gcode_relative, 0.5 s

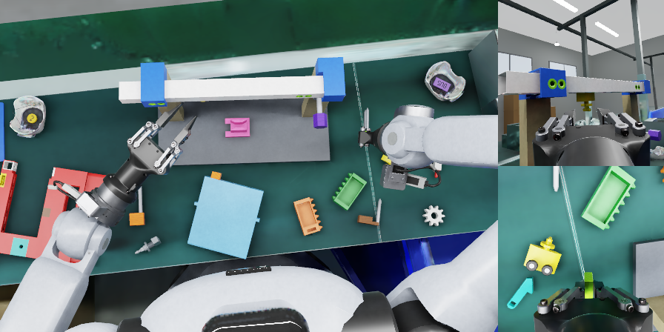R 364 -289 27, 24 6 -97, 17 98 11, 12. L 398 81 261, 64 -74 20, -76 -65 0, 34. Camera 120 -3 1273, 17 -2 -99, -11 -99 0

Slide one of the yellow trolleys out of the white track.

T1 G91 G1 X16.5 Y-16.6 Z-4.5 A-4.8 B0.6 C-0.1 S0.0
T2 G91 G1 X0.1 Y0.1 Z-0.4 A0.0 B0.0 C0.0 S33.7
